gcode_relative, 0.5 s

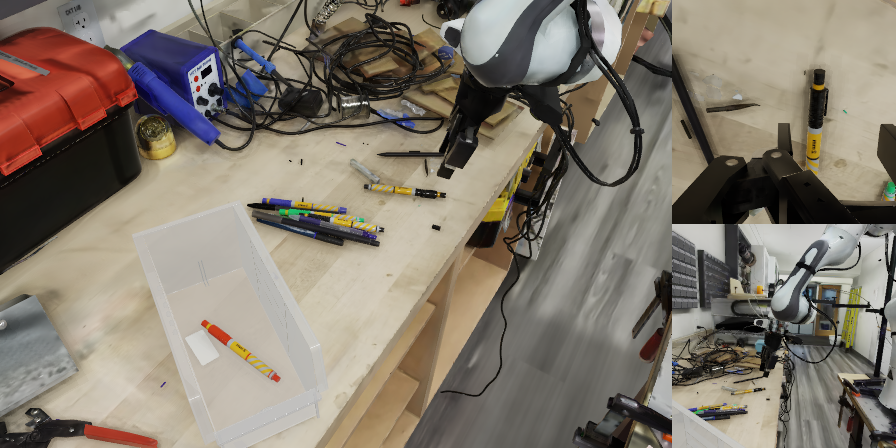R 509 -60 82, 22 9 -97, -40 92 0, 54. Camera 260 617 652, 39 -58 -71, -83 -56 0

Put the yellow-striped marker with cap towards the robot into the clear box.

G91 G1 X6.7 Y1.4 Z-34.3 A0.2 B-0.3 C-0.2 S33.5
